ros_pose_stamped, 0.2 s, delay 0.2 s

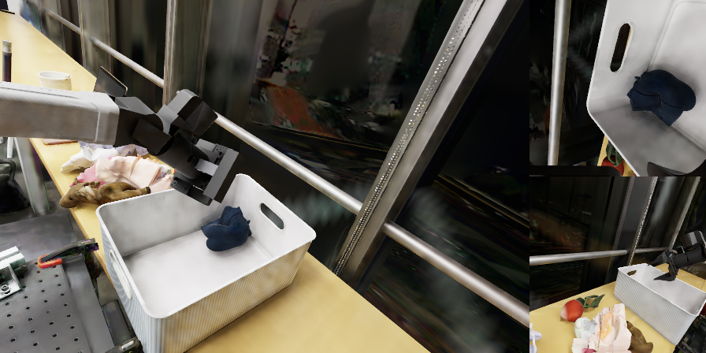R 573 91 219, 75 13 -65, -60 -29 -75, 68. Camera 281 -387 560, 62 62 -49, 77 -60 22
pose: {position: {x: 0.5732, y: 0.0912, z: 0.2188}, orientation: {x: -0.746, y: 0.517, z: -0.298, w: 0.295}}
gripper: {position: 0.0677}

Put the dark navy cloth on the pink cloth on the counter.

pose: {position: {x: 0.6066, y: 0.0844, z: 0.1721}, orientation: {x: -0.736, y: 0.534, z: -0.298, w: 0.292}}
gripper: {position: 0.0671}
